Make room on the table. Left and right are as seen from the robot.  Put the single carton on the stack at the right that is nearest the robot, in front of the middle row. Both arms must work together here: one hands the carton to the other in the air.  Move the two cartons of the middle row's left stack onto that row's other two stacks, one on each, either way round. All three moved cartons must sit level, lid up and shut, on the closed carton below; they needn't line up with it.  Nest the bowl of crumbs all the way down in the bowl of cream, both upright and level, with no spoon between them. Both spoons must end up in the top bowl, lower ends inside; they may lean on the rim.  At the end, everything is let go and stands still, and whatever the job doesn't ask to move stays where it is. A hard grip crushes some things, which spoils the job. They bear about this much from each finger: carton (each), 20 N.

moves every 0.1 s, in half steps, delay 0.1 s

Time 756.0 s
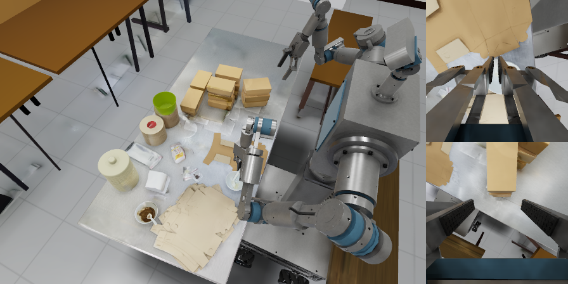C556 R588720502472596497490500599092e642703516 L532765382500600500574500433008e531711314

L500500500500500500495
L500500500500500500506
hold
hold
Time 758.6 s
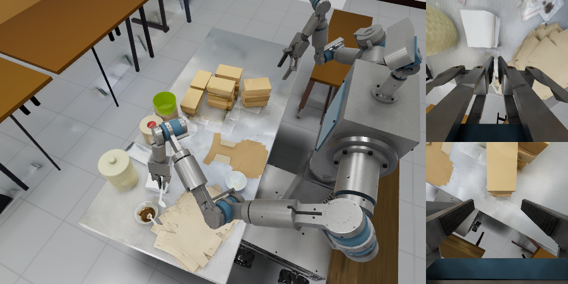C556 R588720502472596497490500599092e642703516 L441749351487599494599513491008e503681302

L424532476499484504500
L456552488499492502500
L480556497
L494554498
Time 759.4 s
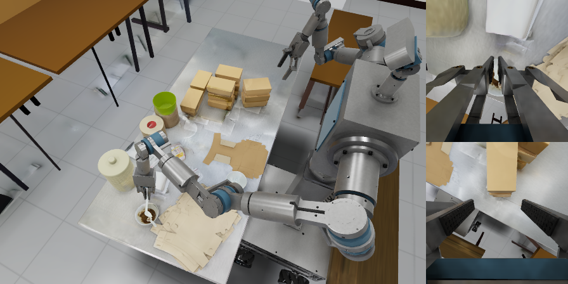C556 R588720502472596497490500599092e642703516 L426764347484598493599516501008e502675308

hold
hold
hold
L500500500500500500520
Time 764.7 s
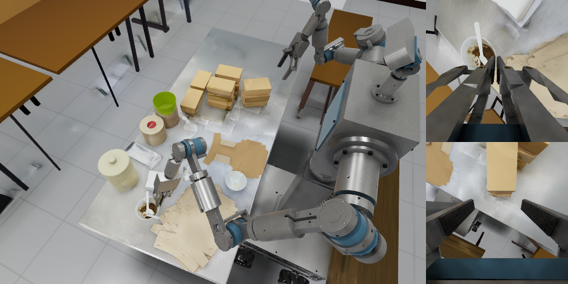C556 R588720502472596497490500599092e642703516 L444752336466593484584537540003e512699291

L592498549500474500500
L594502550501474498500
L594502550501474498500
L594502550500472500500
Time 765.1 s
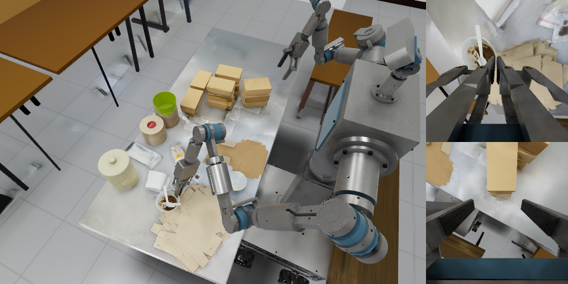C556 R588720502472596497490500599092e642703516 L464751346471593478574537557003e519703305

L596502551498472499500
L594500550498474499500
L596500552500474500500e533496556
L596502551500472500500e528492549
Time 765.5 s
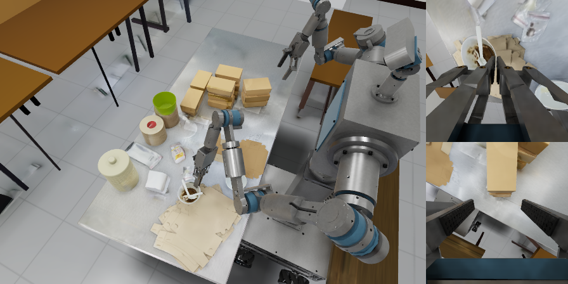C556 R588720502472596497490500599092e642703516 L484751357476593472559537572003e529705321

L594500550501474498500
L594500550501474498500
L596502551500474500500
L596500551500474500500e505472536
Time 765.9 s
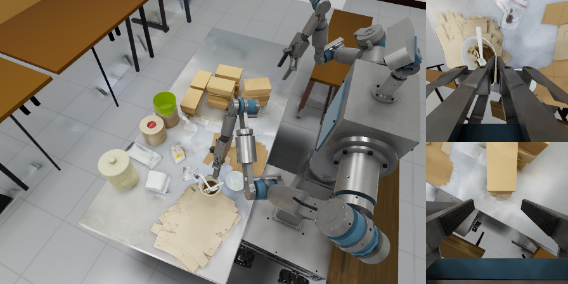C556 R588720502472596497490500599092e642703516 L505751368483593468542537583003e536703332

L596500551500474500500e472454526
L585506545498478499500
L578514541499480498500
L548528523501486498500
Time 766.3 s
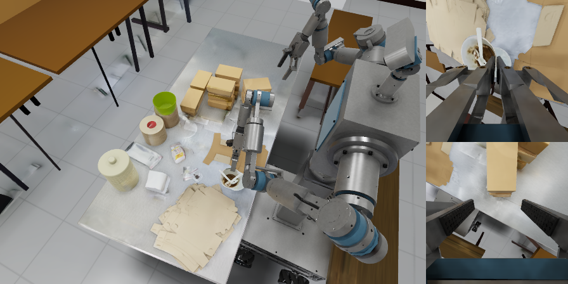C556 R588720502472596497490500599092e642703516 L525753378490593464523537590003e535697338

L518538509
L508524502
L502504501
hold
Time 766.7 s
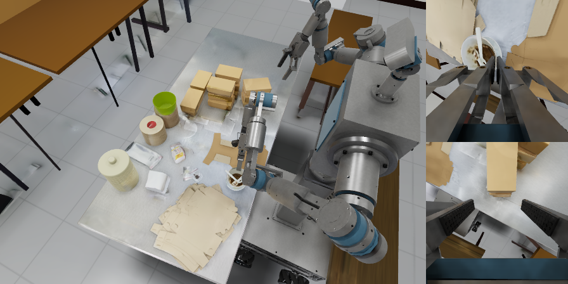C556 R588720502472596497490500599092e642703516 L530758381492593465521536591003e535696339

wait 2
L500514500
L500528500
L500530500
L500526500
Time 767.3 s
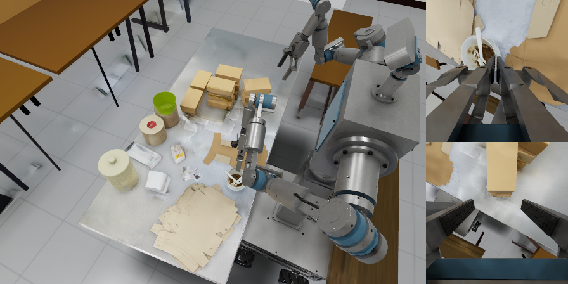C556 R588720502472596497490500599092e642703516 L530761381492593465520536591003e535696339

L501520498
L501518498e516512500
L500510500e515510504
hold
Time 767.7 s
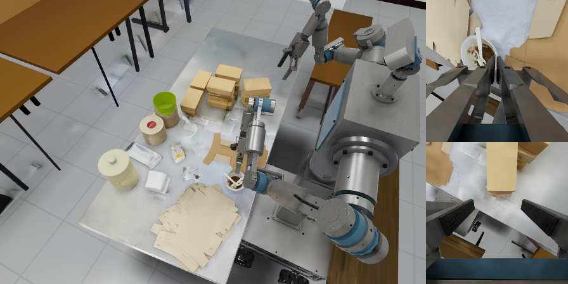C556 R588720502472596497490500599092e642703516 L529765380491593464520537591003e536698338

hold
hold
L502500501498500499516
L500500500498498499516
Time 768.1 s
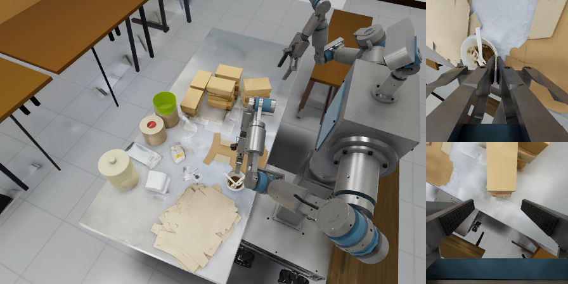C556 R588720502472596497490500599092e642703516 L529766380491593464520537591005e537698338

L500482508500498500511
L502466515
L502440515500500500513
L503422513500500500513
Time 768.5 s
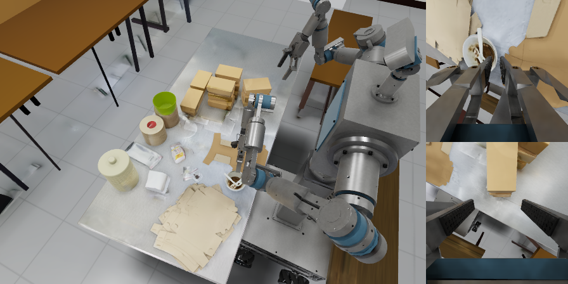C556 R588720502472596497490500599092e642703516 L530761382492593464519537591019e534693340

L501406513500502500530
L499398510500500500524
L498412508500500500528
L498428506499500502516
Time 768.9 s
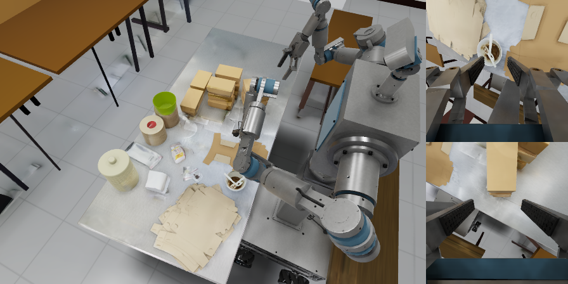C556 R588720502472596497490500599092e642703516 L530742385492593464520536591052e526678344

L499462502499500502509
L500490500
hold
hold
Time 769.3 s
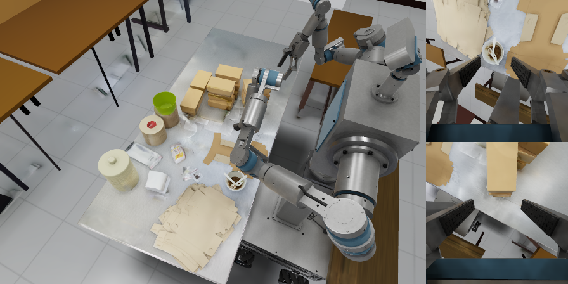C556 R588720502472596497490500599092e642703516 L530734385491593465520536591063e524670345

hold
hold
hold
hold
hold
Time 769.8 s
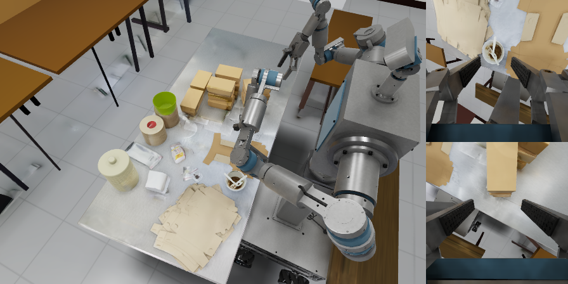C556 R588720502472596497490500599092e642703516 L530734385491593464520537591063e524670345

hold
hold
hold
hold
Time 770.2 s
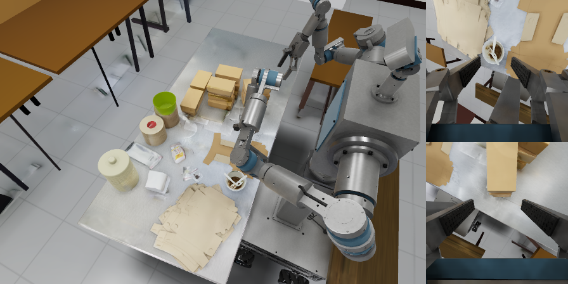C556 R588720502472596497490500599092e642703516 L531734385491593464520537591063e524670345

hold
hold
hold
hold
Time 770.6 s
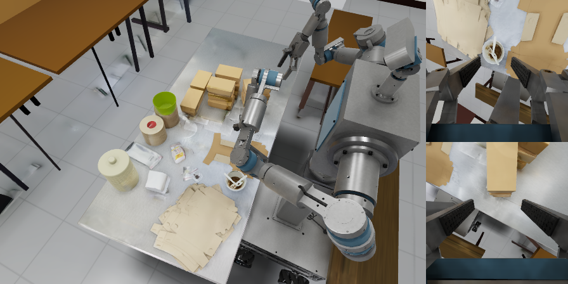C556 R588720502472596497490500599092e642703516 L531734385491593464520537591063e524670345

done
